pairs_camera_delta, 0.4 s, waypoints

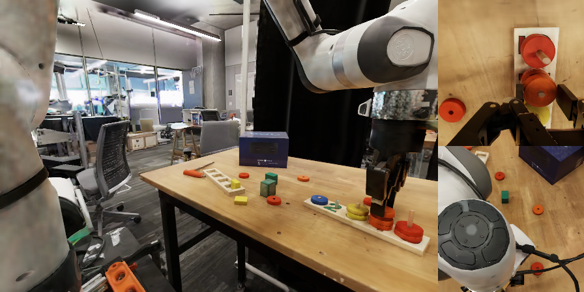R 317 117 384, 1 98 20, -83 12 -54, 37. Camera 254, -2 -98 -21

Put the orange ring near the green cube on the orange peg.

position x=+1 y=+6 z=+1 rotation rx=+0.4 ry=-0.3 rz=-0.8 grip=+17
